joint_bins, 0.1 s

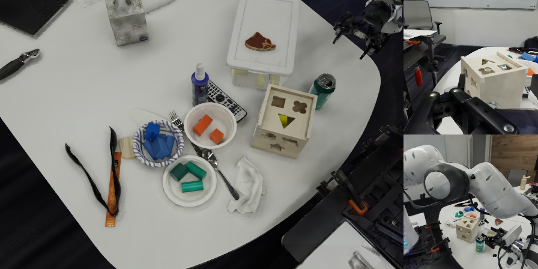R joints -42 70 -7 -70 43 60 20, 433 -201 213, -17 98 -9, 99 17 2, 80. Camera 219 508 918, 34 -30 -89, -65 -76 0

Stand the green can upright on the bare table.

128 128 128 128 128 128 128 231
